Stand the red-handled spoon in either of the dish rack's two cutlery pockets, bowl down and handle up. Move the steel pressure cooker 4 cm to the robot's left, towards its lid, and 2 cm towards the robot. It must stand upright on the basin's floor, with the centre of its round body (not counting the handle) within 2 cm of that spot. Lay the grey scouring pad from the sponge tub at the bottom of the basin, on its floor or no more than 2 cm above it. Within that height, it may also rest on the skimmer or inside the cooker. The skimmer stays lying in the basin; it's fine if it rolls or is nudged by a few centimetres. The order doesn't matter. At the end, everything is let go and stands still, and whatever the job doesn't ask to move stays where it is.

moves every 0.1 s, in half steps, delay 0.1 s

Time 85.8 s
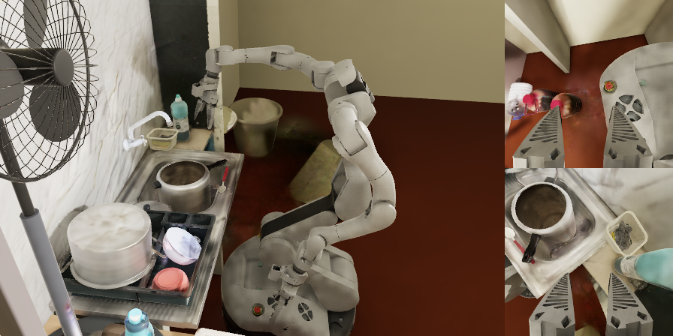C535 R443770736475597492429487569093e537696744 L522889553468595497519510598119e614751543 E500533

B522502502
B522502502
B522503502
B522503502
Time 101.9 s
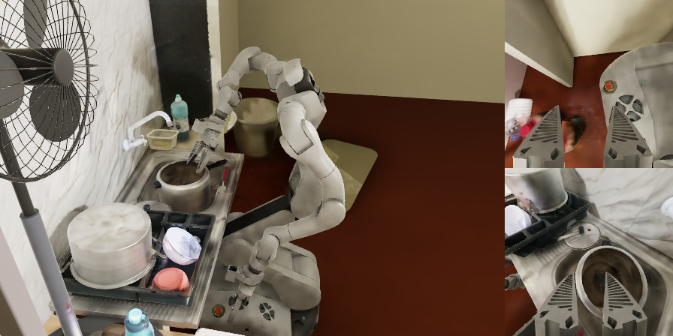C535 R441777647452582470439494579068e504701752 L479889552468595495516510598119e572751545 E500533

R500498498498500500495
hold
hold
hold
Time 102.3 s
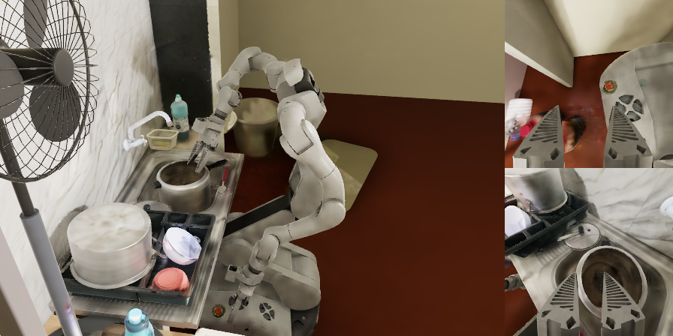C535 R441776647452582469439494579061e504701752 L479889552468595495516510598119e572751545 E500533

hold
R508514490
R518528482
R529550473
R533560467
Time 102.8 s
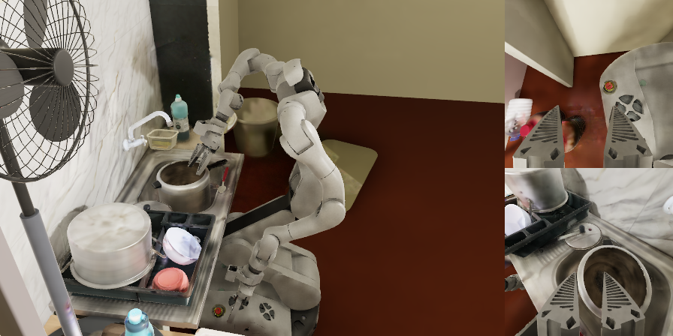C535 R442780644451582469439493579061e503703751 L479889552468595495516510598119e572751545 E500533

R525542475
R512538478
R498542482502500498500
R500540486
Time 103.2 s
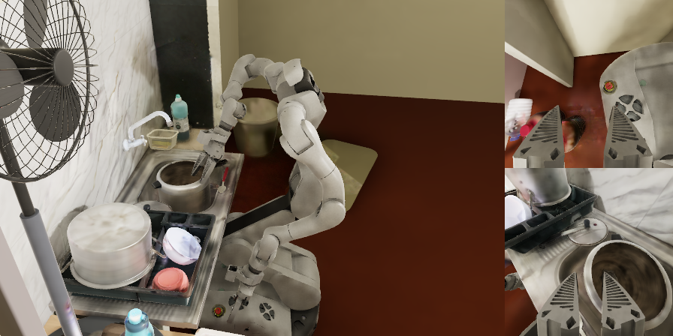C535 R445788640452582469439494579061e501709748 L479889552468595495516510598119e572751545 E500533

R494530488
R490528490
R490526492
R494522492e488498494
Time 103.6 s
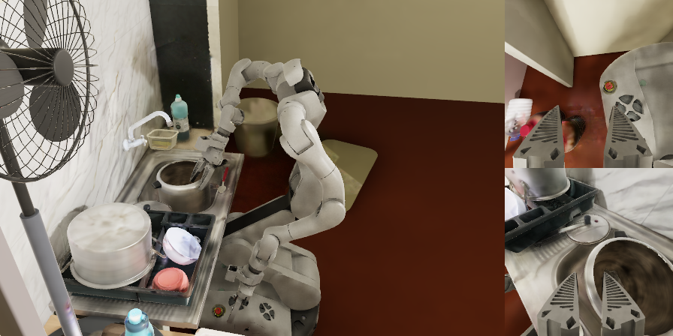C535 R444793637452582470439493579061e498712746 L479889552468595495516510598119e572751545 E500533

R496518494e488492496
R486504494
R488504496
R492508496
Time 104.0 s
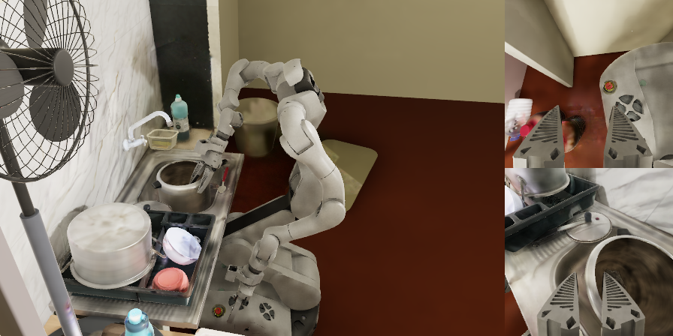C535 R443796636452583470439494579061e496713745 L479889552468595495516510598119e572751545 E500533

R494510496
R496512496
R498512498
R500508500
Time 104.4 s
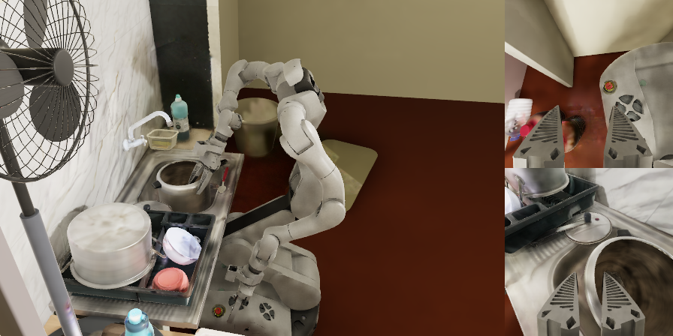C535 R441798635452582470439494579061e495713744 L479889552468595495516510598119e572751545 E500533

R502504500
R502504500500500500460
R502504500500500500460
R502504502500500500460e496492502
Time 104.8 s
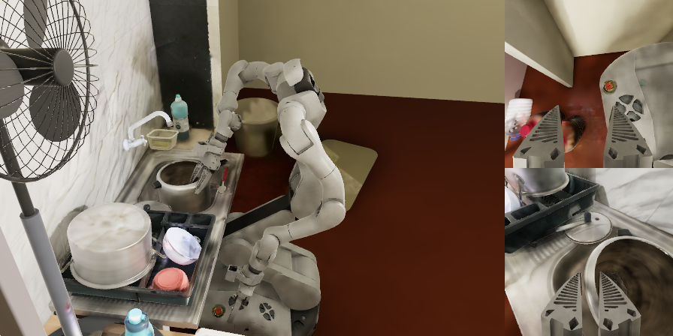C535 R441798635452582470439494579034e495713744 L479889552468595495516510598119e572751545 E500533

R500502504502500500474e496492502
R502502504502500500474
R502502504502500498475
R500502506
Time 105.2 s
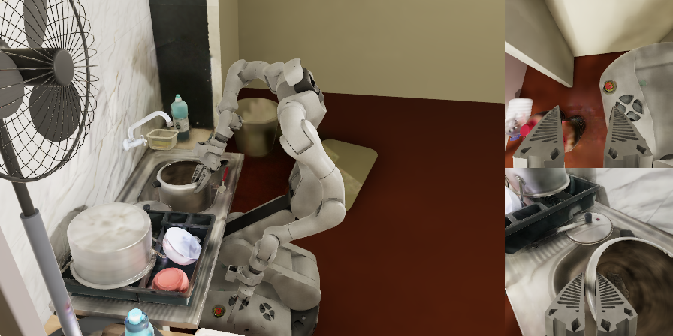C535 R441798635452582469439494579026e495713744 L479889552468595495516510598119e572751545 E500533

R502502506
R500502506
R500502506
R502502506
R502502506
R500502506
R500502506
R502496506
R504488508
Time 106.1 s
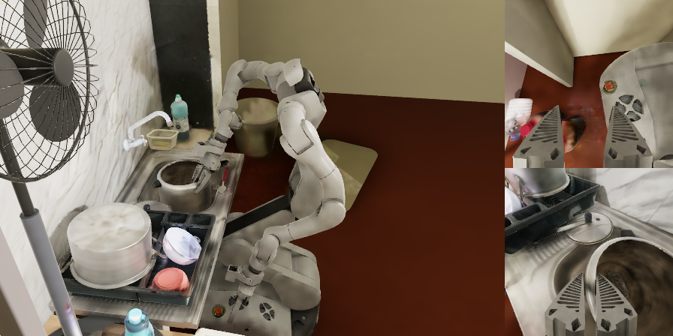C535 R442798634452582469439494579026e495713744 L479889552468595495516510598119e572751545 E500533

R504488494502498502490
R502488480
R503490466
R501492460e457500471
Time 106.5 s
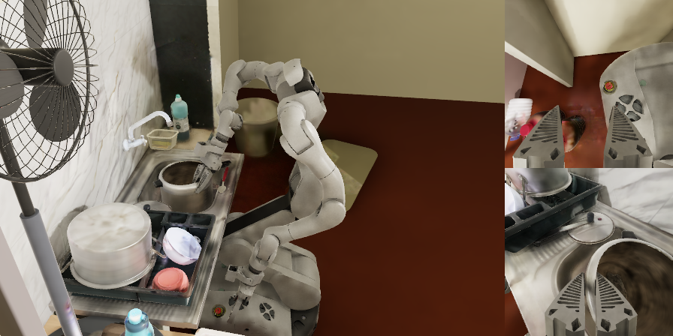C535 R443797633453583470438493579025e492713742 L480889552468595495516510598119e572751545 E500533

R497494472e468492479
R496490476
R494490478
R496494478
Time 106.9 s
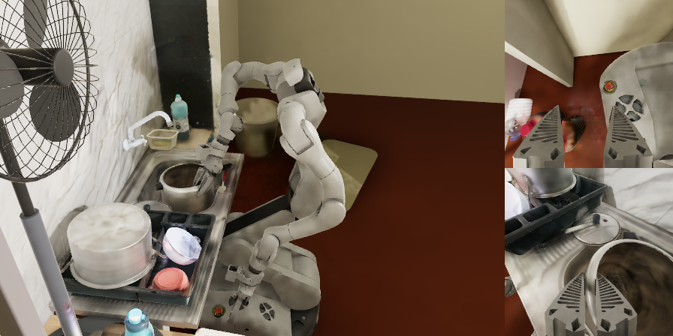C535 R445797627453583470438494578024e487712738 L480889552468595495516510598119e572751545 E500533

R494492482e464466483
R492490486e472468489
R494492488
R496496488
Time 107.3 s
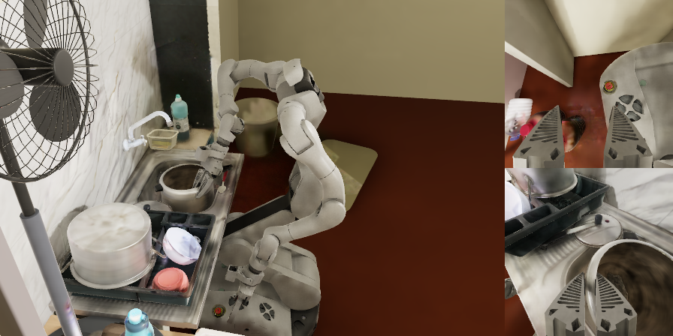C535 R444797625452583470439493579024e482708736 L480889552468595495516510598119e572751545 E500533

R496502492
R498504492e484486490
R498506494e482482490
R500502496
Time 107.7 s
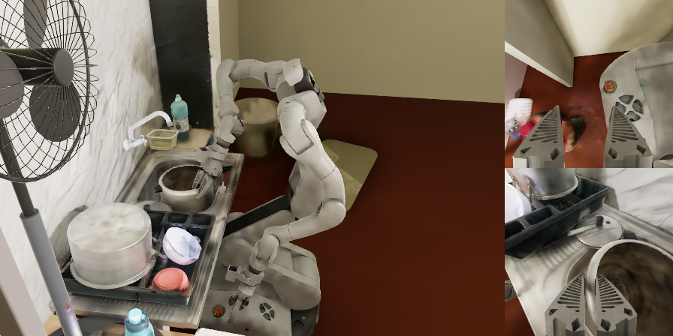C535 R444798623452582470439493579024e481708735 L480889552468595495516510598119e572751545 E500533

hold
hold
hold
R500502500502500498537
R500502500502500498537
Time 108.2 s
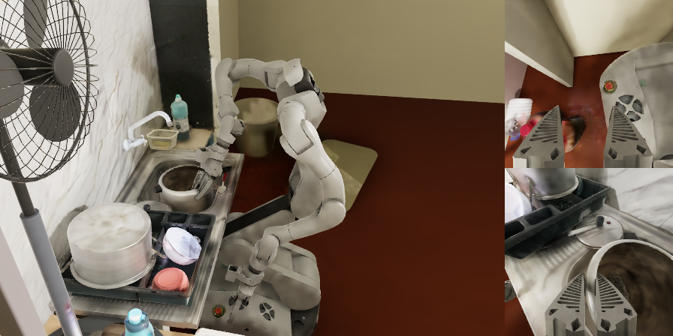C535 R444798623452582470439493579028e480706734 L480889552468595495516510598119e572751545 E500533

R500500502500500500532
R498498502500500500508
hold
hold
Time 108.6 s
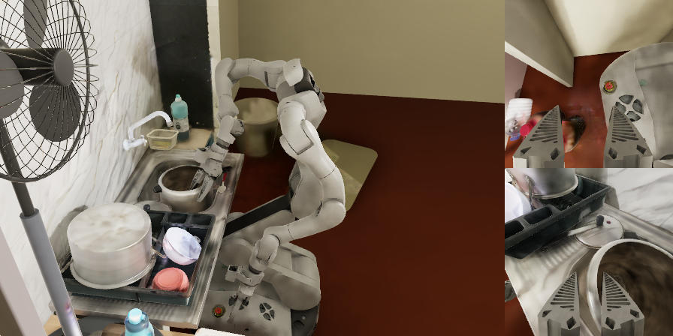C535 R444798623452582470439493579058e479706734 L480889552468595495516510598119e572751545 E500533

hold
R502472502
R504446504
R504434516496486500490
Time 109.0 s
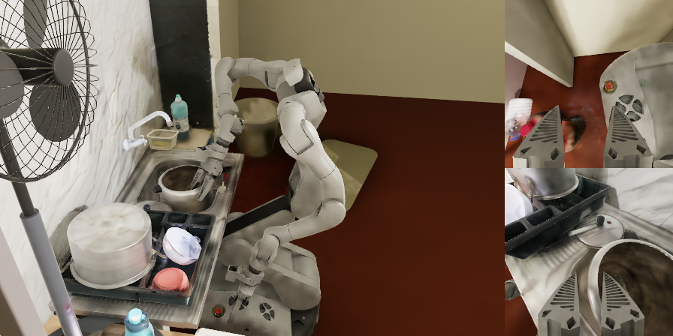C535 R445795623453583470439494579058e480704735 L480889552468595495516510598119e572751545 E500533

R507438528492472498490
R505460542492468498493
R501476546490468498500
R505488548490468494500
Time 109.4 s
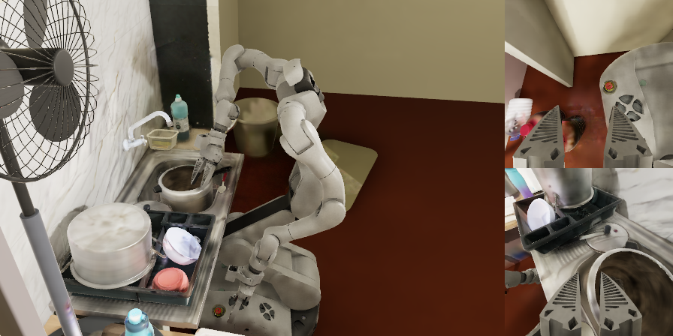C535 R448785626462581455424500565048e490695745 L480889552468595495516510598119e572751545 E500533

R501490550492468494500
R501490548492468496500
R503488546490468496500
R505490544490468494500
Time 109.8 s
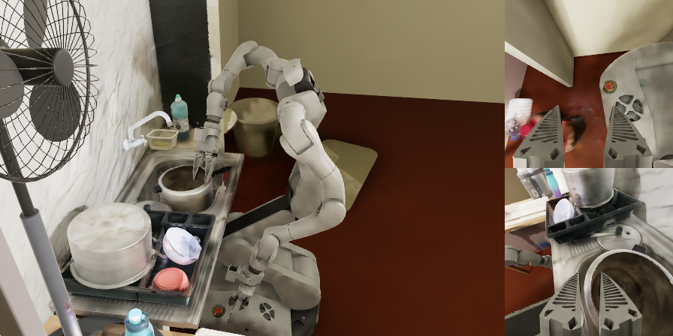C535 R451782635481578440409508539048e503694752 L480889552468595495516510598119e572751545 E500533

R503488542490466494500
R503486536488466494500
R503486534488466494500
R507490536488466496500
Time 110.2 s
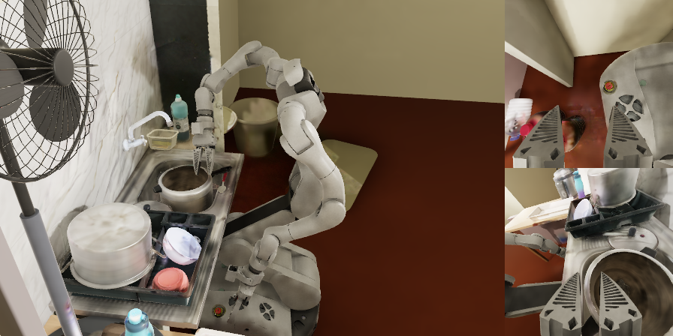C535 R452780643499574433403514518048e507695754 L480889552468595495516510598119e572751545 E500533

R511492538488464496500
R519502552488470498500
R525514562490476500500
R527518559492482500500
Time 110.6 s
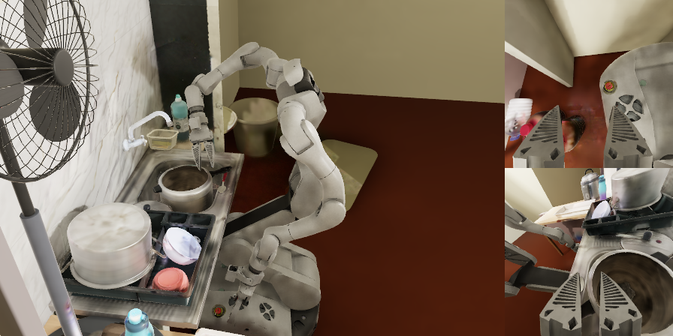C535 R455779652516569429402517494048e506696753 L480889552468595495516510598119e572751545 E500533

R525522560494490502500
R529528563494496504500
R531530565494498504500
R521520544
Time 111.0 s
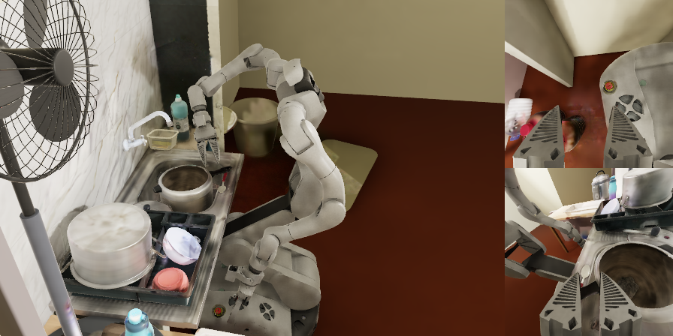C535 R460783664520566427402514486048e512698755 L480889552468595495516510598119e572751545 E500533

R521520544498498502500
R527526555496498504500
R529530561496500504500
R521520544
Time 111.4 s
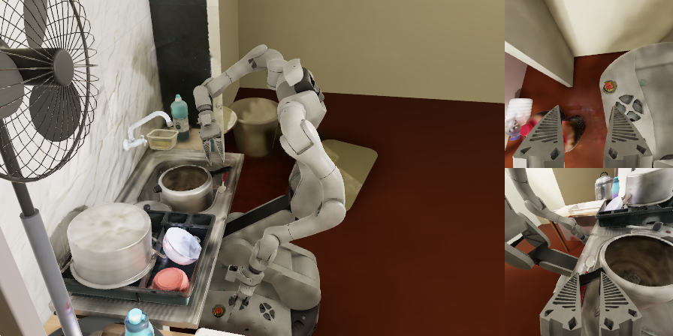C535 R466788674521564426402513484048e519699756 L480889552468595495516510598119e572751545 E500533

R491498536498498512500
R495502534496498510500
R499506532498500508500
R505506526
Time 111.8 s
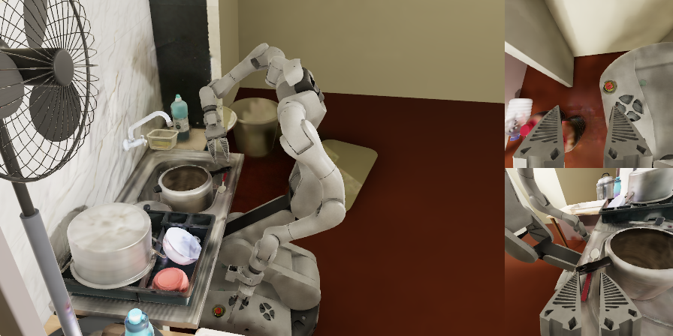C535 R470792682519563425402511484048e522697756 L479889552468595495516510598119e572751545 E500533

R494500520498498506500
R494502516
R504506512
R510506510
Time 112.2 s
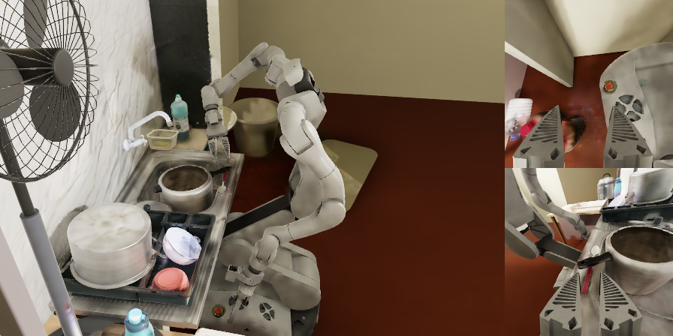C535 R469792685518563425402508484048e523696756 L479889552468595495516510598119e572751545 E500533

R510504508
R508506508498500502500e498486502
R508508510e496482502
R484494508500500506500
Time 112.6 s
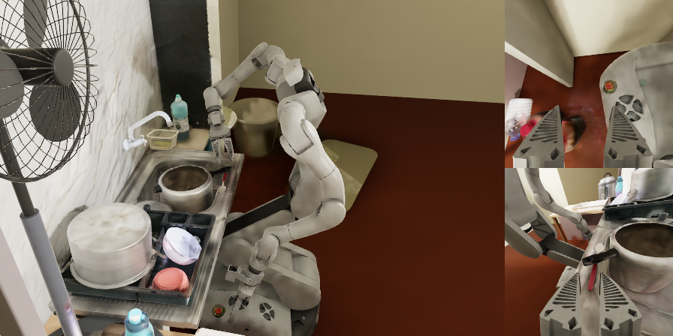C535 R472794687519562424402509483048e523695756 L479889552468595495516510598119e572751545 E500533

R490494502
hold
hold
hold
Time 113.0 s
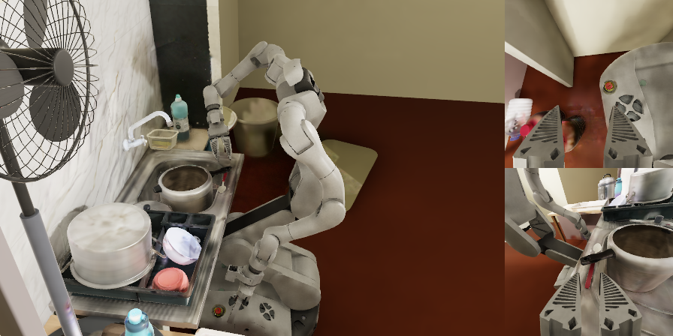C535 R470793688517563424402507483048e523694756 L479889552468595495516510598119e572751545 E500533

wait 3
R502504496
R502508494
R502508496
R506508496
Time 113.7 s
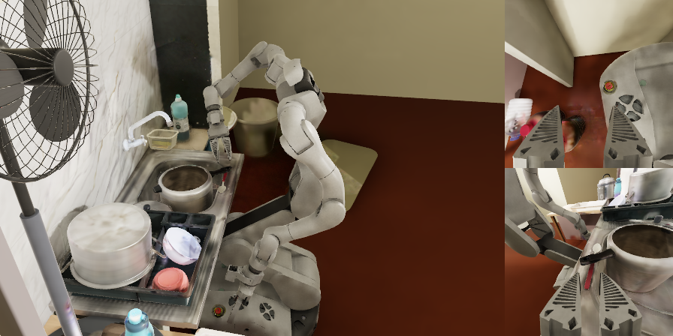C535 R470794687517563424402507484048e523694756 L479889552468595495516510598119e572751545 E500533

R504508496
R506510494498498502500e488488500
R506510494e488488500
R496504496
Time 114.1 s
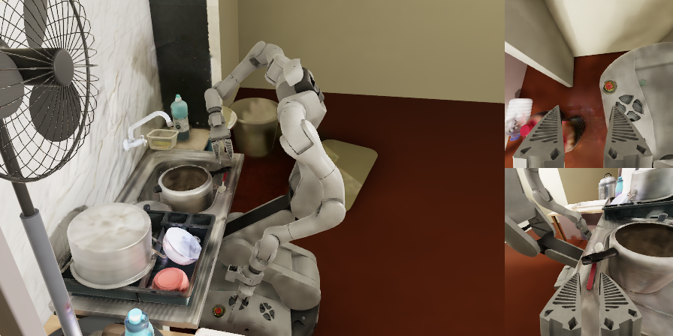C535 R472796686518562424402507483048e521693756 L479889552468595495516510598119e572751545 E500533

R496504494
R500508494
R500508494
R502506494
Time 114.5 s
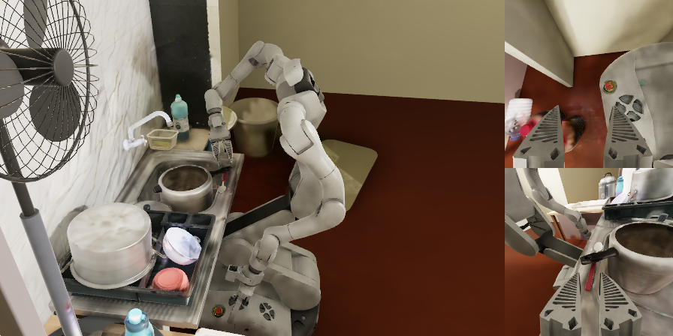C535 R472797685517563424402507483048e520692756 L479889552468595495516510598119e572751545 E500533

R500506494
R502508492
R502508492
R502506492
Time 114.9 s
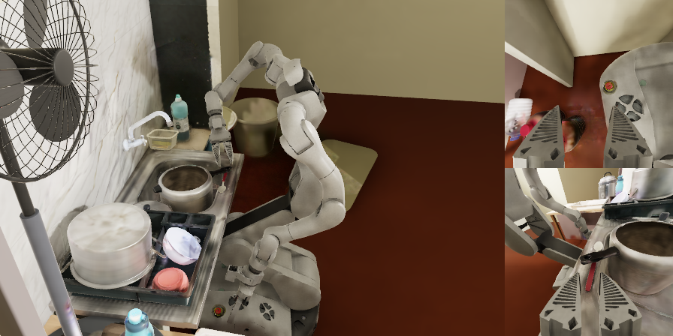C535 R472798684517562424402507483048e520693756 L479889552468595495516510598119e572751545 E500533

R502506494498500502500
R502508492
R502508494
R504508496
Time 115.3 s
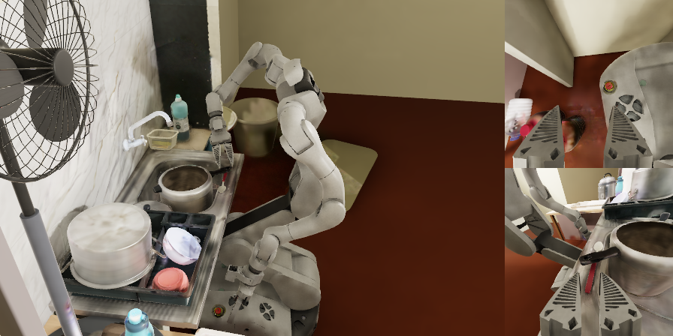C535 R473800683516562423401506484048e519693756 L479889552468595495516510598119e572751545 E500533

R502510494
R502510494
R504508494
R502508496
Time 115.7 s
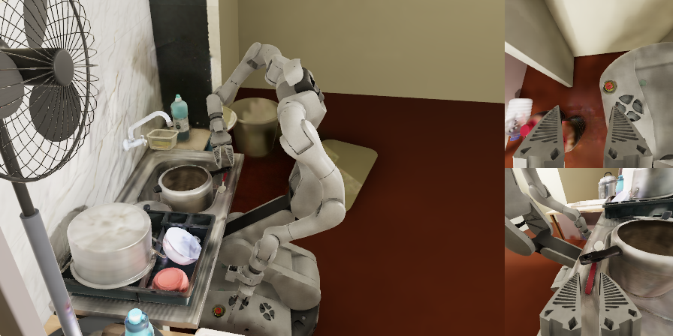C535 R473801682516562423401506484048e518693756 L479889552468595495516510598119e572751545 E500533

R502508494
R502508496
R500508498
R500508498
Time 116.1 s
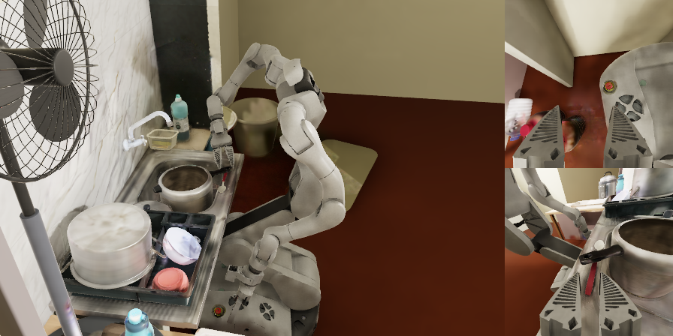C535 R474803681516562423402506484048e518693756 L479889552468595495516510598119e572751545 E500533

R500508498
R498506498
R498506500
R498506500
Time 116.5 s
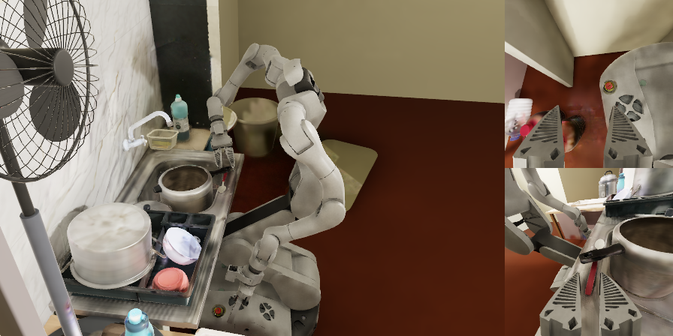C535 R474804681517562423402506483048e517693756 L479889552468595495516510598119e572751545 E500533

R498508498
R496508498
R498506498
R500500500
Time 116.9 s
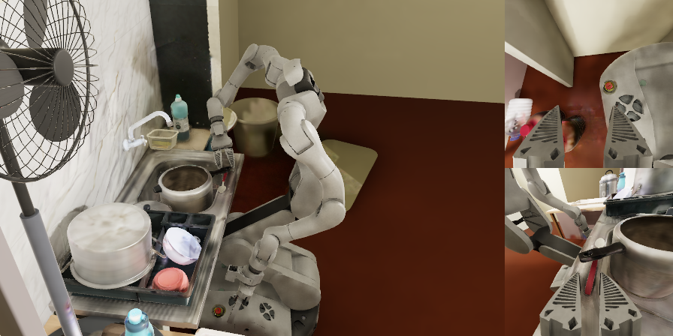C535 R474805681517562423402506483048e516694756 L479889552468595495516510598119e572751545 E500533

hold
hold
hold
hold
